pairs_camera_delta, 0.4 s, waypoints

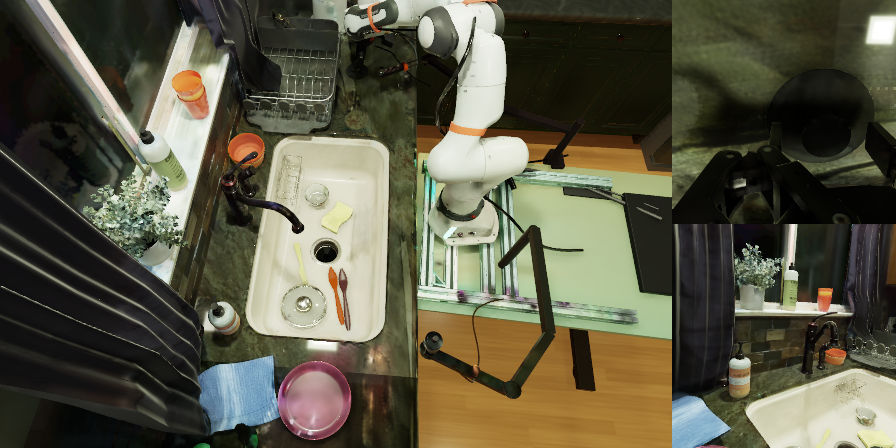R 82 -606 1639, -13 45 88, -7 88 -46, 63. Camera 1221, -1 -45 -89

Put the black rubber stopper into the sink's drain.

position x=+0 y=+2 z=+1 rotation rx=+0.4 ry=+0.2 rz=+0.1 grip=-1
